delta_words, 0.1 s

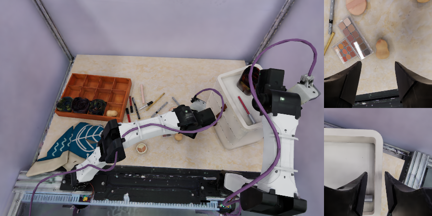R 414 590 310, 77 60 22, 29 -3 -96, 32. L 99 774 339, 7 84 53, 90 17 -40, 61. Camera 894, 1 87 50, 100 -1 0

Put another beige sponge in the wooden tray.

R right 1 up 4 near 5 tipaway 2 cw 1 tipright 1 close 1 L left 6 up 3 tipaway 1 tipleft 1 close 1
